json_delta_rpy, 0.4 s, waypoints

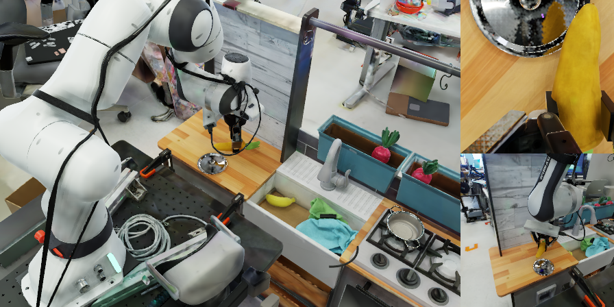R 598 104 48, 1 2 -100, 69 72 2, 31. Camera -215 -586 1061, 54 47 -70, 66 -75 0

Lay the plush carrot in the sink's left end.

{"arm": {"position": {"x": -40.7, "y": -174.5, "z": 17.6}, "rotation": {"roll": -5.8, "pitch": 6.9, "yaw": -5.0}, "grip": 0.00}}
